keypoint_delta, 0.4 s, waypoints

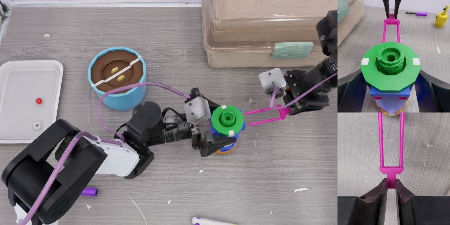R 245 728 348, -49 87 -8, -19 -2 98, 14. L 103 748 319, 98 0 19, 19 0 -98, 70. Camera 856, -3 90 42, 100 4 0

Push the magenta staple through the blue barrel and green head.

R491499495498499517504499491 L500500500497500512502500488
